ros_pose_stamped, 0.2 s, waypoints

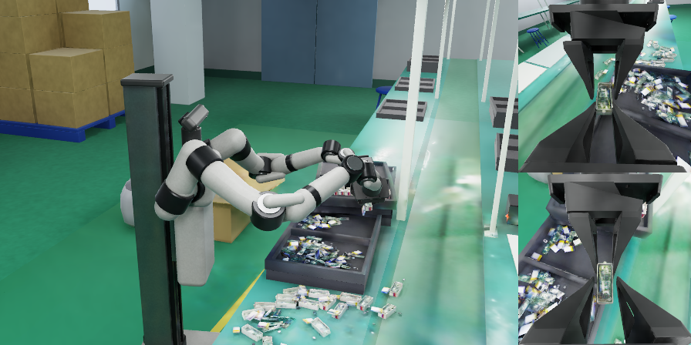R 569 78 186, -4 65 -75, 98 16 8, 34. L 564 107 182, 18 -87 -46, -98 -16 -9, 23. Base. Camera 432 -1569 875, -12 93 -34, 99 12 0
right_pose: {position: {x: 0.5691, y: 0.0783, z: 0.1861}, orientation: {x: -0.597, y: -0.722, z: -0.255, w: 0.240}}
right_gripper: {position: 0.0339}
left_pose: {position: {x: 0.5640, y: 0.1072, z: 0.1823}, orientation: {x: 0.633, y: -0.572, z: 0.420, w: 0.308}}
left_gripper: {position: 0.0230}
base: {forward: 0.0000, left: 0.0000, turn_left: 0.000}

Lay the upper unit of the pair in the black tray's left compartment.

right_pose: {position: {x: 0.5691, y: 0.0783, z: 0.1861}, orientation: {x: -0.598, y: -0.721, z: -0.254, w: 0.241}}
left_pose: {position: {x: 0.5640, y: 0.1071, z: 0.1824}, orientation: {x: 0.632, y: -0.573, z: 0.421, w: 0.308}}
left_gripper: {position: 0.0138}
base: {forward: 0.0000, left: 0.0000, turn_left: -0.001}
